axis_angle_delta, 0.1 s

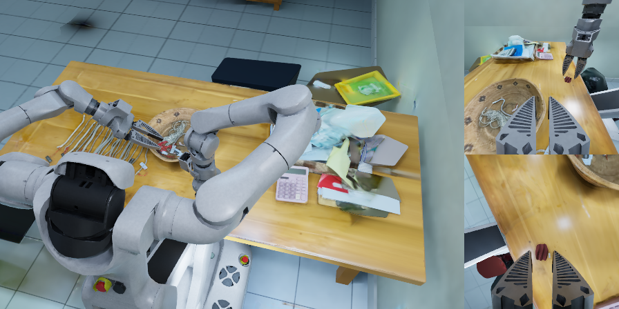R 307 -90 49, 0 0 -100, 93 -37 0, 52. L 440 135 149, 8 -79 -61, -100 -9 -1, 31. Camera -274 -334 1150, 58 15 -80, 25 -97 -1

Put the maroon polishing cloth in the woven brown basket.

right position: 0.0 0.0 0.0; gripper: 5.2
left position: -0.6 0.0 -0.4; rotation: -0.01 0.80 -0.60 0.4; gripper: 3.2
